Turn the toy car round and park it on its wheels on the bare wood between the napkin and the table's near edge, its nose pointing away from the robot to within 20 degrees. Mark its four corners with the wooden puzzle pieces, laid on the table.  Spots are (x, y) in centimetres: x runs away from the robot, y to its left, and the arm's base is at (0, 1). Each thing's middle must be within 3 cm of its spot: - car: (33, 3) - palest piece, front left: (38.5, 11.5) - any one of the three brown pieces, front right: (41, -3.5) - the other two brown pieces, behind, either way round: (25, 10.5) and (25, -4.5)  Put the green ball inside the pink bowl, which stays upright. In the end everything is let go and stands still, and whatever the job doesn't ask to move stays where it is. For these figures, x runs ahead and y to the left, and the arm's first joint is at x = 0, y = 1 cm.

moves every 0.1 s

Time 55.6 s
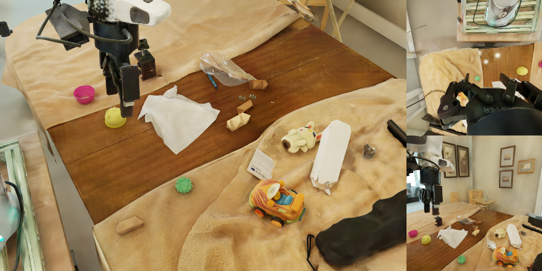C546 R462624387492597477454517587088e358531360

R512509501502500499500
R523518502503500499500
R532529503505500499494
R536536502506500499494
R537539501506500500494
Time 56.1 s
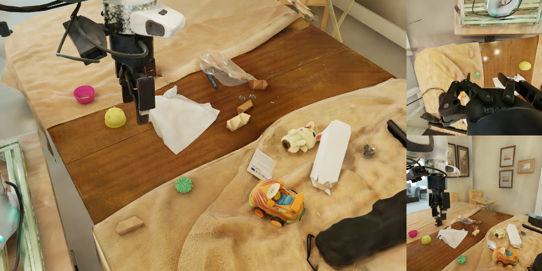C546 R470631389495598482455514588082e365529362

R534541500506500500500
R532542500506500499500
R530541501506500499500
R527542502507500499493
R525544502507500499492
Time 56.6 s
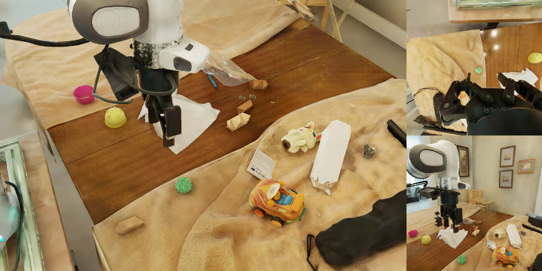C546 R481646389497599488456510589077e380527366

R523544501507499499494
R520545500507499499500
R517543500507500499500
R514538499506500499500
R512532499505500499500
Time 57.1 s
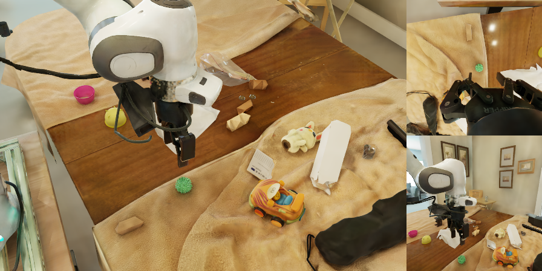C546 R487662390498600495457504590074e394527370

R509522499504499499500
R507518499503499499494
R506514498503499499494
R506512498503500499494
R505511498503500499500
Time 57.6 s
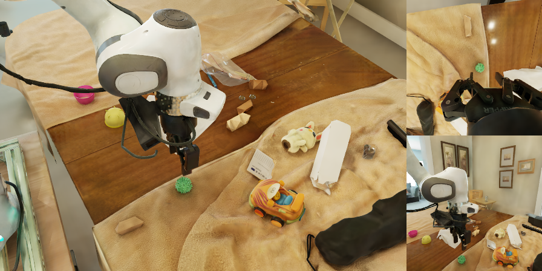C546 R489668391499600497457502590068e400529372

R505511498503499499500
R505511498503499499500
R504511497
R504509497
R503506497
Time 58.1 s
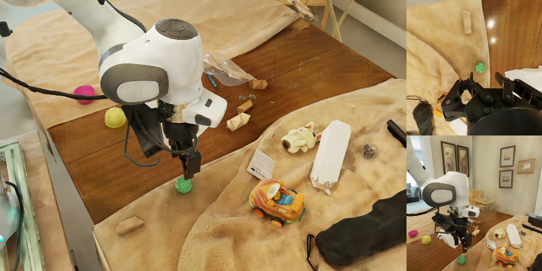C546 R489672391499600499457501590068e403529373

R503503497
R503501497
R503500497
R502500497
R501500498
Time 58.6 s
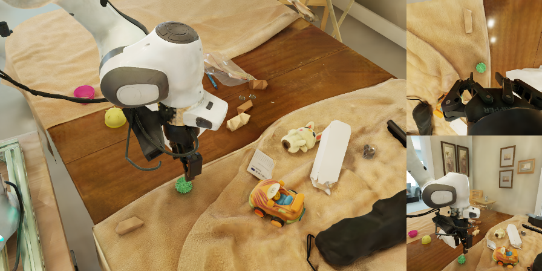C546 R490673390499600500456500590068e404530373

hold
hold
hold
hold
R499515502
R499527502
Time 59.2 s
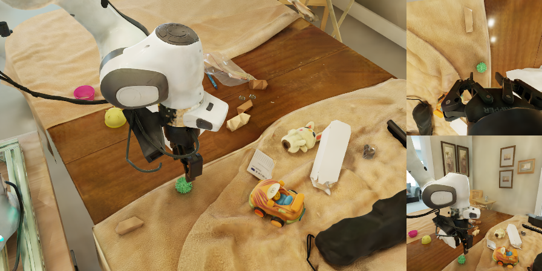C546 R490674390500600500456500590068e405530374

R498530502
R498532502
R499529503
R500524504
R500520505
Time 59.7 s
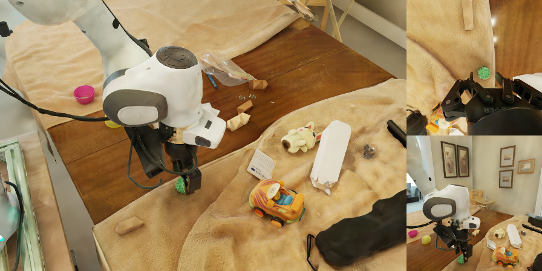C546 R490684389500600500457500590068e413533377

R501516506
R501513506
R502508506
R502507505
R503507505
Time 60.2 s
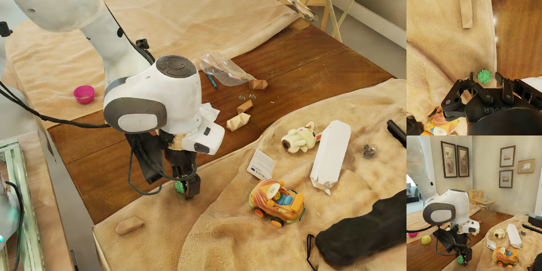C546 R489689389500600499456500590068e417535378

R503508505
R503509505
R503507505
R503504505
R504502505
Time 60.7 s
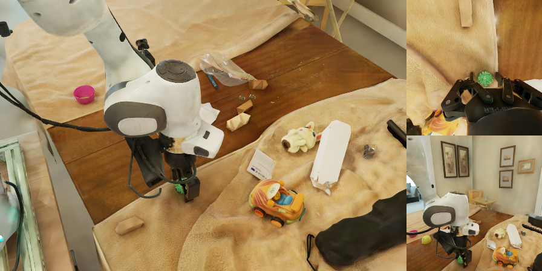C546 R489691389500600499456500590068e419536379

R504500505
R504500505501500500460
R503500504501500500460
R503500503501500500460
R499502503500500501460
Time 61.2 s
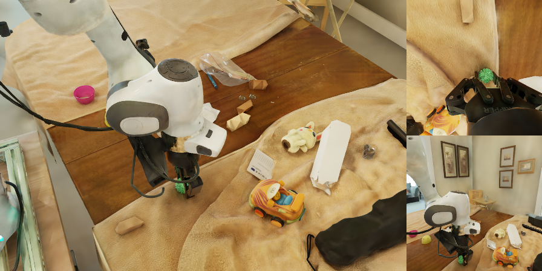C546 R491690390501600500457500590039e419536379

R496504503500500501460
R494505504500499502466
R493505503500500502472
R493505502500500502472
R494505502500500502472
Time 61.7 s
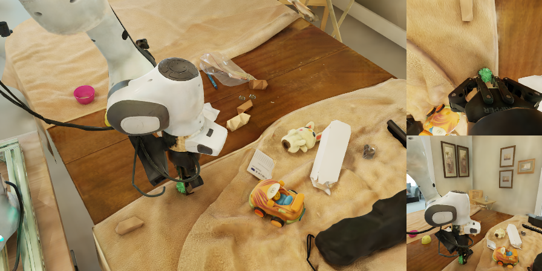C546 R492690390501600501456500590027e419536379

R494505501
R494505501
R494505501
R494505500
R494505500
R494505500
R494505500
R494505500
R494505500
R494505500
R494505500
R494505500
R493488501
R493472502
R481456514
R472442526
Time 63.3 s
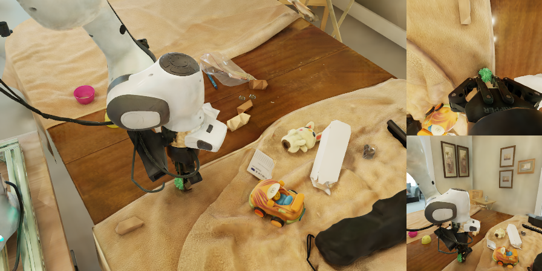C546 R490686392499600501455499590027e415534378

R464445533
R457455535
R454466532
R463478521
R465483520498502499490
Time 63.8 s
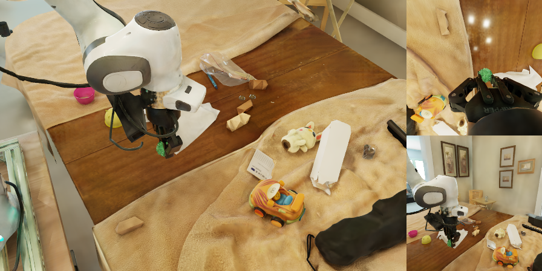C546 R479674406499600502454498589027e400529375

R466486521498503499490
R463487526498503499490
R469488520498502499490
R468488521
R467488522498502499490
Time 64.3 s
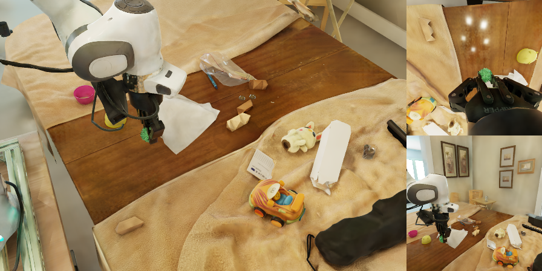C546 R469673416499600501454498589027e394528375

R464489526498503499490
R470490520499503499490
R469490521499503499490
R467491522499503499490
R464491527499503499490
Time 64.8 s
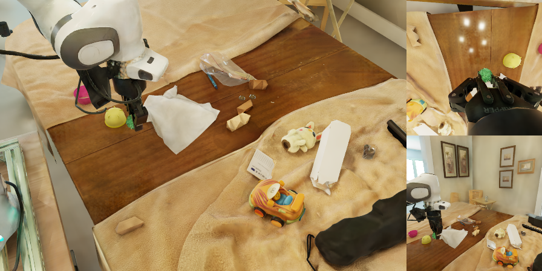C546 R458673427499600500454499589027e390527376

R469491521499503499490
R469491522500504499490
R468491523500504499490
R465492527500504500490
R471492521499503499490
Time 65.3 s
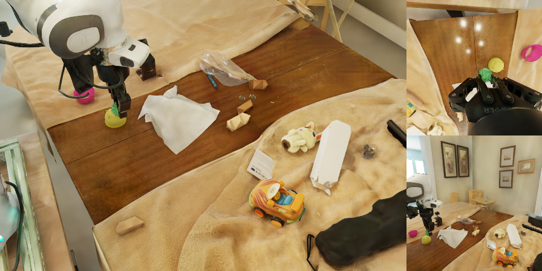C546 R447672438499600501454499589027e387527377

R471492522499503499490
R470492523499504499490
R467492528499504499490
R474492523499504499490
R474492525499504500490
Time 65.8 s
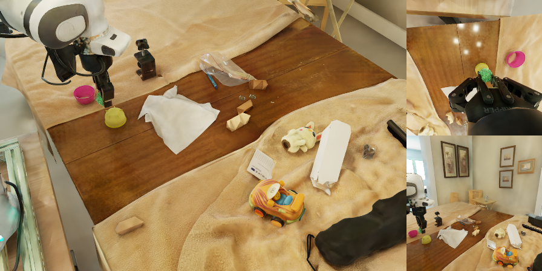C546 R436672448500600501454499589027e385527379

R474493527499504500490
R470494531499503500490
R475495526499503500490
R474499527499503500490
R475501527499504500490
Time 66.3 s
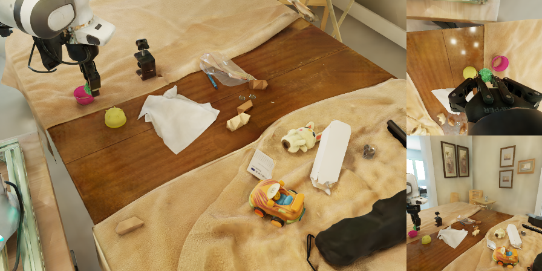C546 R426672458500600501454499589027e384528381

R476502527499504500490
R478502526499503500490
R486501519499503500490
R491502516499503499490
R494503513499503498490
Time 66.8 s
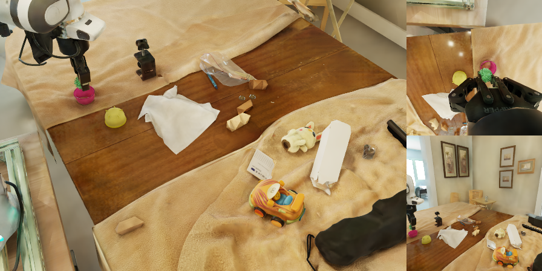C546 R418673465498600501455498589027e387528385

R494503512499502498490
R494502512499502498490
R495502511499502498490
R496501511500502498490
R496501510500503498490
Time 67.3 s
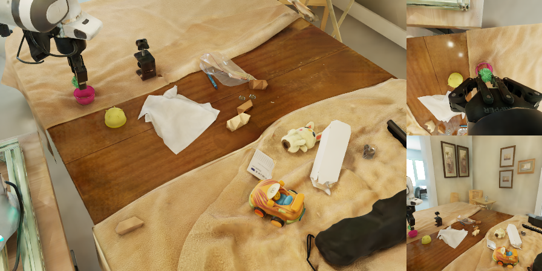C546 R415675468498600500454499589027e389529388

R497501510500503498490
R499500508500502498490
R500499506500502497490
R502498504500502497490
R502497503500502497490
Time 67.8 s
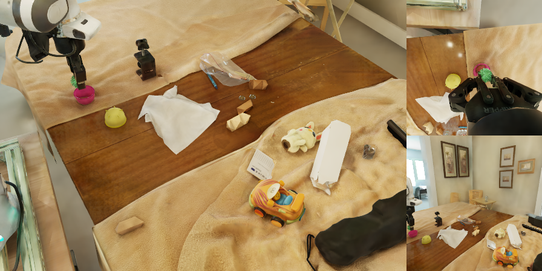C546 R414676470498600500455499589027e390529389

R502497503500502498490
R502497503500502498490
R502497502500502498490
R502498501
R502498500
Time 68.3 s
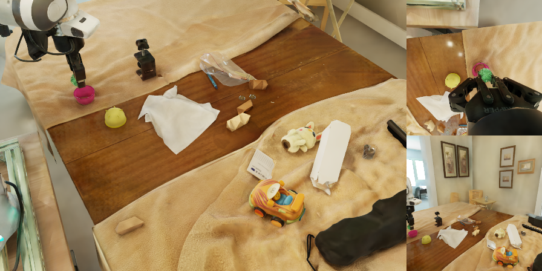C546 R414676471499600500456500590027e390529389

R502499499
R502499498
R502499498
R501499498
hold
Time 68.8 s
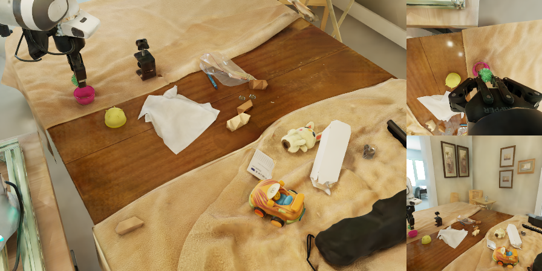C546 R415675471500600500456500590027e390529389

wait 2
R501505498
R501509497
R501513496
R500515496
R499514497
R499514498
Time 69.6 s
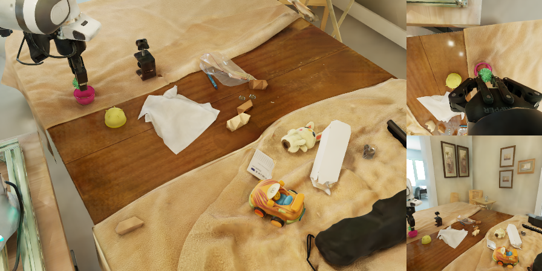C546 R415678469500600499456501590027e391530391

R499514499
R499515500
R499515500
R499512500
R498509500
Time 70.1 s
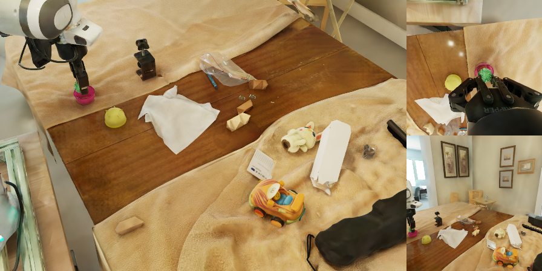C546 R416681469500600499456501590027e393531393

R498507501
R498505501
R499505501
R499505501
R499505500
